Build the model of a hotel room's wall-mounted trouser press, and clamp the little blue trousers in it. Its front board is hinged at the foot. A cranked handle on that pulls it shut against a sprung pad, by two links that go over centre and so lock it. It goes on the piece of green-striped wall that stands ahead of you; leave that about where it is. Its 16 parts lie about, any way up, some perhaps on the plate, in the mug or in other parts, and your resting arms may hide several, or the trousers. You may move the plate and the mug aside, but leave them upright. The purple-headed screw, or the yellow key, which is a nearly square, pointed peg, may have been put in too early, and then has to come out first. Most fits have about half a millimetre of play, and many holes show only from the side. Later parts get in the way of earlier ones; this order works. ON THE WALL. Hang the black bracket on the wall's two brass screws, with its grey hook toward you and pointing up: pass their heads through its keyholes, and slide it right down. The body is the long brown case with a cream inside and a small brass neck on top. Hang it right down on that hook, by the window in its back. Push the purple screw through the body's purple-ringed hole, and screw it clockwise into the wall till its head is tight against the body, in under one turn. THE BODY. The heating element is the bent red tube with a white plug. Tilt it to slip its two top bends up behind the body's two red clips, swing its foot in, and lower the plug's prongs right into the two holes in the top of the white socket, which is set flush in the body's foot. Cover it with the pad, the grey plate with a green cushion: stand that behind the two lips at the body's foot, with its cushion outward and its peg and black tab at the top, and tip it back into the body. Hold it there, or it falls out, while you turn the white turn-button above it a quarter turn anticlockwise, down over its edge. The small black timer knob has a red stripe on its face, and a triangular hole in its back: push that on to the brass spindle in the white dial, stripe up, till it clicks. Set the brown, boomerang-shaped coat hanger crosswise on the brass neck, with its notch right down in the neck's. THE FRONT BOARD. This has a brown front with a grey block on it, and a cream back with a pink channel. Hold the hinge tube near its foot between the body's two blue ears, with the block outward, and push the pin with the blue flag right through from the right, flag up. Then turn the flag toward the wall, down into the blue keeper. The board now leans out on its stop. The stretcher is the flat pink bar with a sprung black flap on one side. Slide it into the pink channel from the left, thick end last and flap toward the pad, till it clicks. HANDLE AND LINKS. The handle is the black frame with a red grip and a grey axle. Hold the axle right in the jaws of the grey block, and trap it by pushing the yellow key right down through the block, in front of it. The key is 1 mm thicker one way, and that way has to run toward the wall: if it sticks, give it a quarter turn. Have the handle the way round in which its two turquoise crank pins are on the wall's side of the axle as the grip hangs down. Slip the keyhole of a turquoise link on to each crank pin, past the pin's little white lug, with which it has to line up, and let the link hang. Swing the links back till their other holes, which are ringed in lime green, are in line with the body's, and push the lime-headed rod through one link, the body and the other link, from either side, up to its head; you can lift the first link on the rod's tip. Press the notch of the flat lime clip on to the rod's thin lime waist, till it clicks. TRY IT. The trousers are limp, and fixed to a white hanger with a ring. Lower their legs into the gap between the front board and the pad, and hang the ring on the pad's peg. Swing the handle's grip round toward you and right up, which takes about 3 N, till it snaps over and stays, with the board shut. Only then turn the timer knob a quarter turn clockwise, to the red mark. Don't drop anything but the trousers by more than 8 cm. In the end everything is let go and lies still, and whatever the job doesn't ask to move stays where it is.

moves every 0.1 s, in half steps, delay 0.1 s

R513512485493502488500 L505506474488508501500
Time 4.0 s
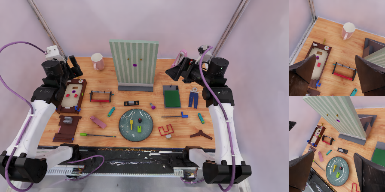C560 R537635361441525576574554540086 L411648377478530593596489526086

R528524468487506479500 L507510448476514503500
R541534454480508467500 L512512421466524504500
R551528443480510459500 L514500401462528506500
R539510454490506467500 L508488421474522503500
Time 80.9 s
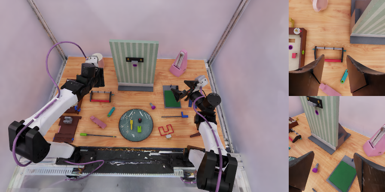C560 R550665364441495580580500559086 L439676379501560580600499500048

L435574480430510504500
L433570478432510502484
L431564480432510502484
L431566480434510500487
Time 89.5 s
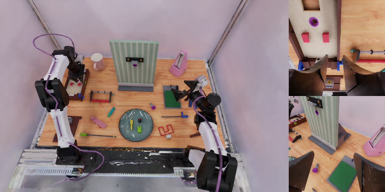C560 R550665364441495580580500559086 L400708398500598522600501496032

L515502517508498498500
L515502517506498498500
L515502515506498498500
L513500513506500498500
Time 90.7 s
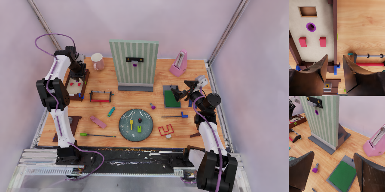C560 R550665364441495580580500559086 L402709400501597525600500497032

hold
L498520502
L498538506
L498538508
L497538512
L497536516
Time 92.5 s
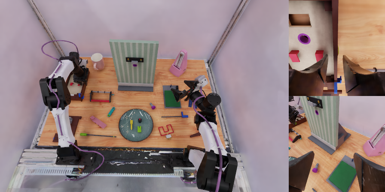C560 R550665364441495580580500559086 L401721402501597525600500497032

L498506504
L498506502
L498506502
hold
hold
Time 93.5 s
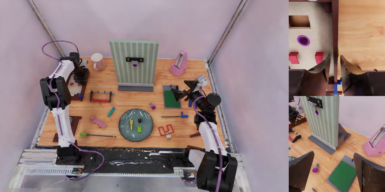C560 R550665364441495580580500559086 L402722402501597525600500497016

L498498502500498500491
L498498502500498500491
L498498502500498500491
hold
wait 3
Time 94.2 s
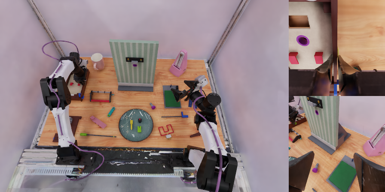C560 R550665364441495580580500559086 L402722402501597525600500497010

hold
hold
L500476500
L500456498
L500436498
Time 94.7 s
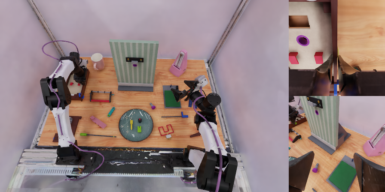C560 R550665364441495580580500559086 L402722403501597525600499497010

L500418496
L508408498510498505491
L518408495517492509491
L535398484527488514491
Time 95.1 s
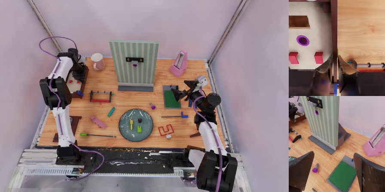C560 R550665364441495580580500559086 L403716403502597524600498499010

L551368481539484518491
L536362496543488518491
L538342506559488519491
L536348504567488520491
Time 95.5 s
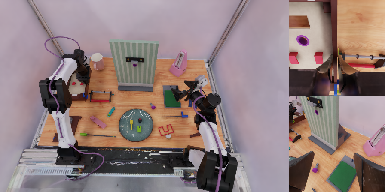C560 R550665364441495580580500559086 L412709398498596528600501502010

L547368479567490522491
L558370471571492522491
L567372482575498520491
L562378490577498516491
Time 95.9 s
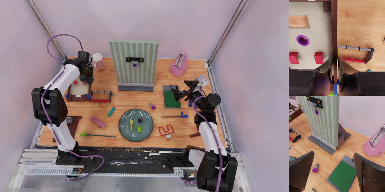C560 R550665364441495580580500559086 L422699390491588546600508504010

L540392502569496512491
L538402502569494510491
L542408498567496510491
L542410496565496508491
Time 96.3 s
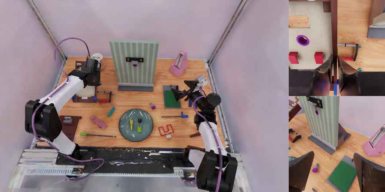C560 R550665364441495580580500559086 L433692384490576564599511502010

L554404493566498506491
L556398497570496502491
L550402495568494502491
L556406493568494498491
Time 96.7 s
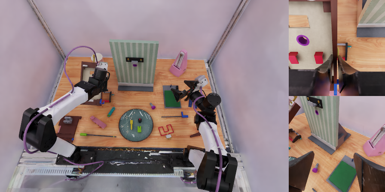C560 R550665364441495580580500559086 L445690378492564577599514498010

L558406495568494496491
L558406495568494494491
L562406494568492492491
L562404496568492490491
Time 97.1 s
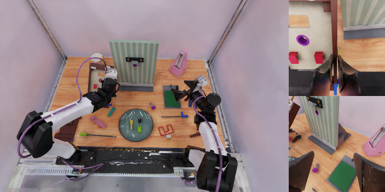C560 R550665364441495580580500559086 L458689374497549587599516495010

L564406496567490488491
L538416504555488489491
L538428506552486491491
L544440503550488491491
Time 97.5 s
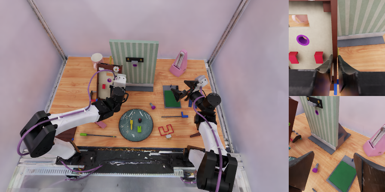C560 R550665364441495580580500559086 L471684371502530595599514494010

L558444499552488491491
L546448495544492492491
L548442499543492488491
L546434507545490483491
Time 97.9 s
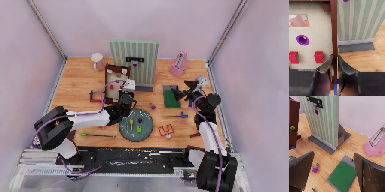C560 R550665364441495580580500559086 L482685370504516599599515494010

L559434511549490483491
L548436507541492484491
L557424515543496480491
L556410527545496473491
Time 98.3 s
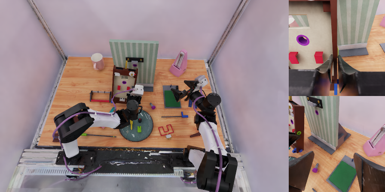C560 R550665364441495580580500559086 L492688371504503600599517496010

L564410538546496469491
L546424527539498476491
L528432528533500480491
L516430531529502482491
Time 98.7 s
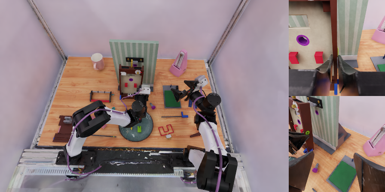C560 R550665364441495580580500559086 L501686377502490599600509499010

L520424537529504480491
L518432535527506482491
L508440534523504489491
L502442530520504491491
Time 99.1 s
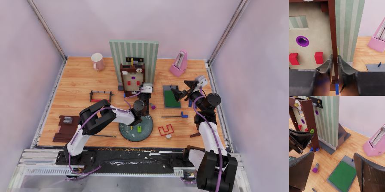C560 R550665364441495580580500559086 L505685381501483599600503500010

L499438526518504493491
L501436518518506493491
L501438518516506495491
L503444518516506495491
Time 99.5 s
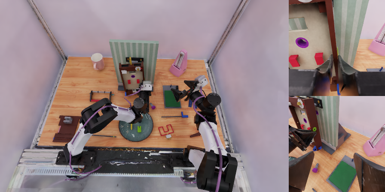C560 R550665364441495580580500559086 L505684385500482598600502501010

L503446522514506495491
L503450522514506497491
L503452516512506497491
L503452510512506497491
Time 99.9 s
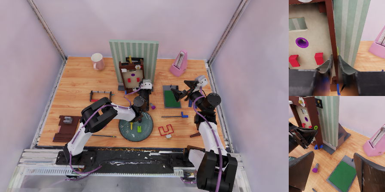C560 R550665364441495580580500559086 L505683387500481598600502501010

L504452506512508495491
L504450506514508495491
L504448506514506495491
L502450504514506495491
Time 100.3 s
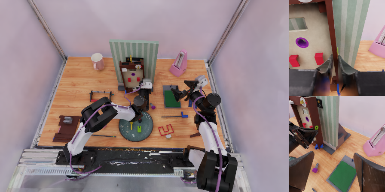C560 R550665364441495580580500559086 L505683388501481598600503499010

L500454502512502493491
L498462498510502495491
L496470498506500496491
L496476498
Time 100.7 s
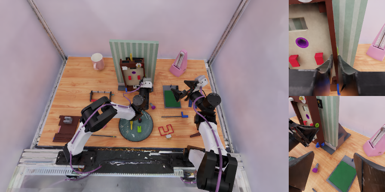C560 R550665364441495580580500559086 L506680388503477597600502497010

L496482498
L496484498
L496484498
L496484498
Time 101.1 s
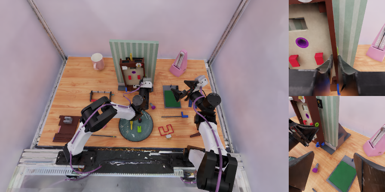C560 R550665364441495580580500559086 L506679388503476597600501497010

L496488498
L498494498
hold
L500510500
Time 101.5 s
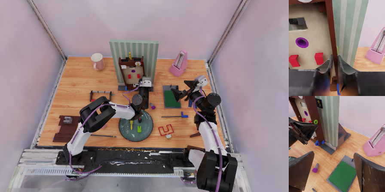C560 R550665364441495580580500559086 L505676388503475597600500497010

L500510500
L500510500
L500510500
L500510500
L500510500
L500510500
L500510500
L500510500
L500510500
L500510500
L500508500
L500508500
L500508500
L500508500
L500508500
L502510508500502506491
L503510514500504508491
L503512520501504512491
L507512524501506514491
L511510519503508514491
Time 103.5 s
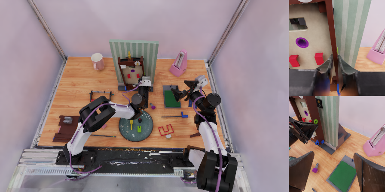C560 R550665364441495580580500559086 L504677389502475597600500498010

L515510519503510516491
L519510519503510516491
L519510519503510516491
L517510515503508514491
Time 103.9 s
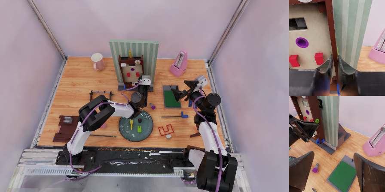C560 R550665364441495580580500559086 L504677391504475597600504496010

L517508511503506512491
L516508507502506508491
L514508507502504508491
L514506507502504506491
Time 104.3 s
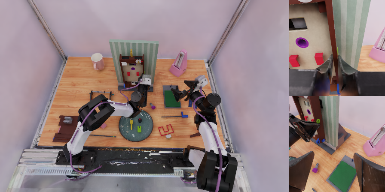C560 R550665364441495580580500559086 L504677392506475597600507495010

L512506505502504506491
L506504504
hold
L498496502
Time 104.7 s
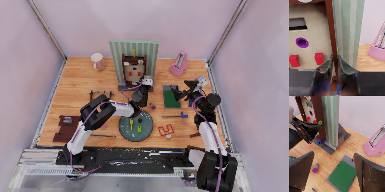C560 R550665364441495580580500559086 L506679393509475596599510493010

L498496502
L498496502
L498496502
L498496502
L498496502
L498496502
hold
L498496500
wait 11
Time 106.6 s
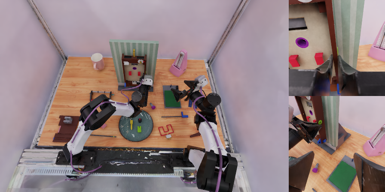C560 R550665364441495580580500559086 L506678393510474596599510493010

L500500498
L500498496
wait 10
L498498500
L498496502
L498494504500498498491
L498494506
L498492508
L499490510
L499492512
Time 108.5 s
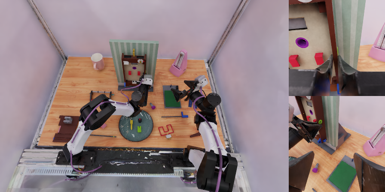C560 R550665364441495580580500559086 L506678393509475596599510493010

L497492512
L497492510
L497492510
L497492510
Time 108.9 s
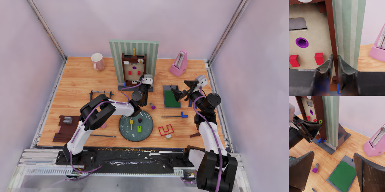C560 R550665364441495580580500559086 L506678394509475596599510493010

L497492510
L496492508
L496492508
L498492506
L498494504
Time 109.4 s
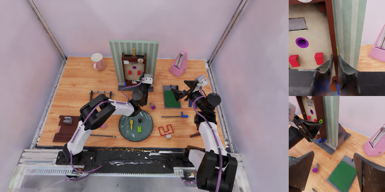C560 R550665364441495580580500559086 L506678394509475597599510493010

L498494504
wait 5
L500500506
L503502510
L501502510
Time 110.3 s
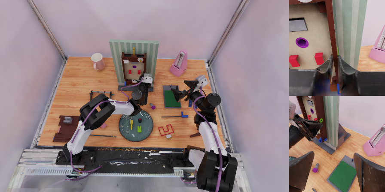C560 R550665364441495580580500559086 L506677395509474596599509493010

L500508508
L500518504
L502520502
L502520502
L502520502
L502518502
L502518502
L502518502
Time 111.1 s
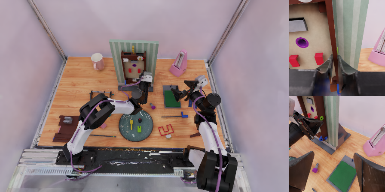C560 R550665364441495580580500559086 L506675396508473596599508493010

L500516502
L500512500
L500510500
L500508500
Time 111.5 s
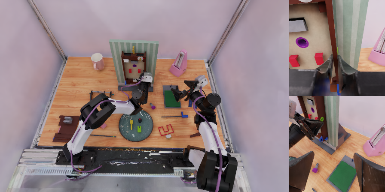C560 R550665364441495580580500559086 L506676396508473596599508493010

L500508500
L500508500
L500508500
L500508500
L500508500
L500508500
L500508500
L500508500
L500508500
L500508500
L502512498
L504518496
L504524494498500500491
L504526494
L504524492
L504522492500500498491
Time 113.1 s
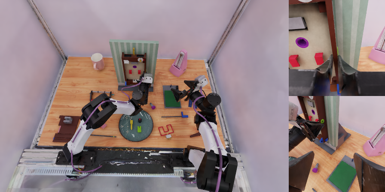C560 R550665364441495580580500559086 L507679396508474596599508494010

L504520492
L503520490
L503514490
L503514490
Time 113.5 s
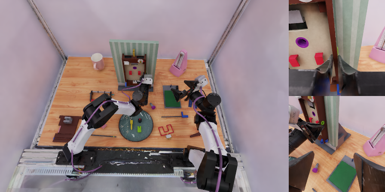C560 R550665364441495580580500559086 L507681396508473596600508494010

L503514490
L504514492
L503514490
L504514492
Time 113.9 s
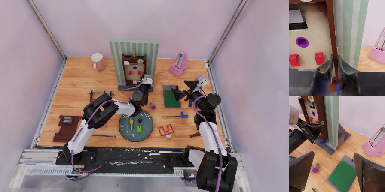C560 R550665364441495580580500559086 L507681396508473596600507494010

L504514492
L504512492
L502512494
L500512496
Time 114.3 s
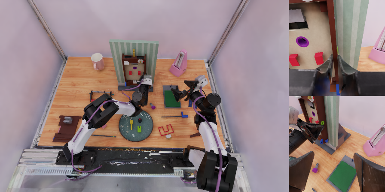C560 R550665364441495580580500559086 L506681396508472596600507494010

L502512498
L502510498
L502510498
L502510498
L502510498
L502510498
L502510498
L502506498
L500502498498500500491
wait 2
L500502498498498500515
L500500498500498500515
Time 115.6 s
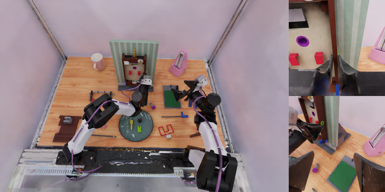C560 R550665364441495580580500559086 L506681396508472596600506494010

L500498498500498500514
L504486502
L502478506506502498500
L502476506506502498500
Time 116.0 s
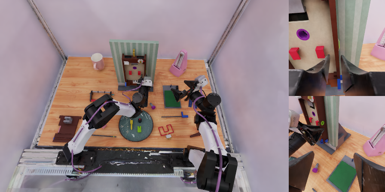C560 R550665364441495580580500559086 L505684395506475597600508496024

L504476506506502498500
L504476506506502498500
L504476506506502498500
L504478504506504496500
L506480504506504498500
L504484502
L502486500
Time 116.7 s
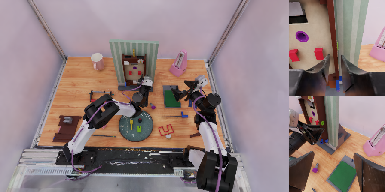C560 R550665364441495580580500559086 L506683395507474596600507495024

L500490500
L498492500
L496494500
L496494500
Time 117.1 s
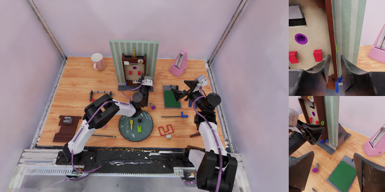C560 R550665364441495580580500559086 L507682395508473596600507494024

L496496500
L498496500
L498498500
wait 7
R486522495490502493500 L497496486
R471546488481504487500 L494494470
